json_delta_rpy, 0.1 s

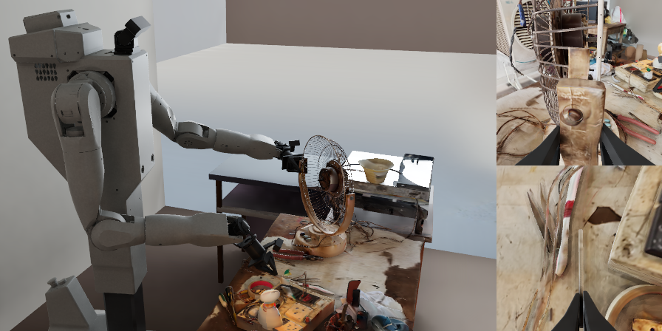R 600 -88 50, 63 -2 -78, -19 -97 -13, 3. L 688 401 261, 47 -87 -12, -88 -48 0, 31. Base. Head 5 46. Camera 670 -1631 1019, -10 93 -34, 99 10 0

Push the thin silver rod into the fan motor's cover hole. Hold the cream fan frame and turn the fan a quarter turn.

{"right": {"position": {"x": -0.6, "y": 11.3, "z": 10.7}, "rotation": {"roll": 1.8, "pitch": 0.2, "yaw": 1.9}, "grip": 0.00}, "left": {"grip": 0.00}}
